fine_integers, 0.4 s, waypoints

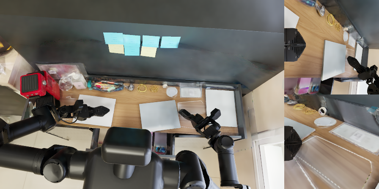R 357 -290 25, 56 53 -64, -46 -45 -77, 0. L 308 166 90, 27 -82 -50, -95 -31 0, 0. Camera 19 -48 1214, 34 1 -94, 8 -100 2
35671,-29032,2454,-21219,9052,-4291,0,30770,16551,8980,18654,-13555,10772,0

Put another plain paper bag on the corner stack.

35296,-27769,1432,-21214,9061,-4267,0,30767,16567,8969,18641,-13572,10776,0
